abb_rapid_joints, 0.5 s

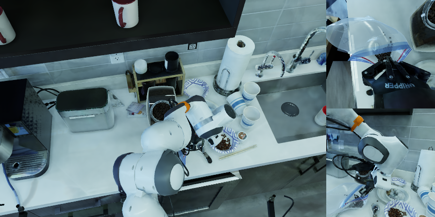R joints -127 -34 115 -121 60 106 33, 522 38 52, -11 48 -87, 98 19 -1, 6. Camera -53 21 1251, 53 11 -84, 21 -98 0
MoveAbsJ [-126.8,-33.6,114.6,-120.6,60.3,105.8,33.0], vmax, fine, tool0;
g_MoveTo 5.8;

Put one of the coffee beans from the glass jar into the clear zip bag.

MoveAbsJ [-127.7,-32.7,115.2,-120.0,59.9,105.2,33.1], vmax, fine, tool0;
g_MoveTo 0.0;
